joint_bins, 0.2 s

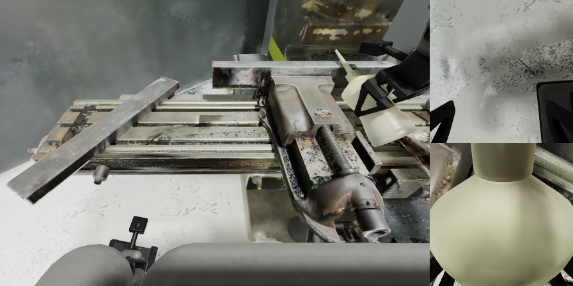R joints -86 71 -72 -101 78 66 -17, 456 -297 73, 24 14 -96, 45 -89 -1, 81. L joints 52 31 13 -132 2 47 -3, 279 308 -360, 47 16 -87, -9 -97 -23, 89. Torso joints 700. Base. Camera 63 61 362, 69 0 -72, 0 -100 1

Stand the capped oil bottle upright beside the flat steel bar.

118 130 131 123 130 133 121 114 128 128 128 128 128 128 128 253 128 128 128 128
